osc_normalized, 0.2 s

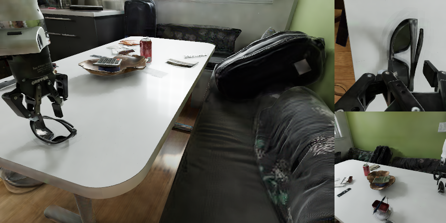R 387 -41 58, 1 -1 -100, 94 35 0, 49. Camera 269 -507 322, 66 55 -51, 66 -75 4

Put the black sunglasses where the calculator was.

[0.001, 0.001, -0.008, 0.000, 0.000, 0.000, -0.13]
